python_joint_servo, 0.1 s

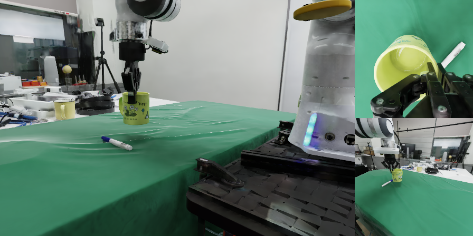R joints 11 12 10 -136 -3 148 -13, 474 189 133, 0 1 -100, -60 80 0, 6. Camera -111 648 236, 65 -73 -21, -75 -66 1
arm.servo_j([0.196, 0.205, 0.175, -2.374, -0.052, 2.590, -0.235])
arm.gripper.move(0.006)

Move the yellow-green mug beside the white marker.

arm.servo_j([0.194, 0.222, 0.218, -2.345, -0.075, 2.567, -0.420])
arm.gripper.move(0.000)
